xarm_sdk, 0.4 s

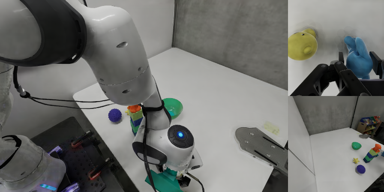R 375 -310 55, 0 0 -100, -24 97 0, 47. Camera 180 -409 733, 46 57 -68, 75 -66 -5
arm.set_servo_cartesian([374.6, -309.8, 54.8, 179.9, -0.1, -166.2])
arm.set_gripper_position(455)

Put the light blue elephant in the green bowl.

arm.set_servo_cartesian([374.3, -309.4, 60.4, 179.9, -0.1, -166.2])
arm.set_gripper_position(0)
